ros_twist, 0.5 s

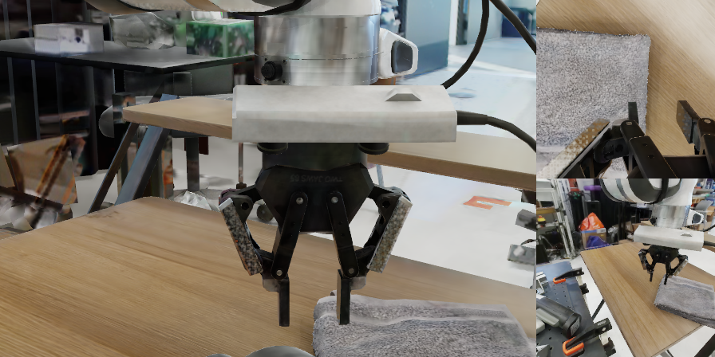R 564 -53 61, -1 -1 -100, -66 75 0, 40. Camera 104 -382 312, 75 61 -26, 63 -78 0

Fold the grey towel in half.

twist: {linear: {x: -0.001, y: 0.000, z: 0.001}, angular: {x: 0.00, y: 0.01, z: -0.01}}
gripper: {position: 0.040}
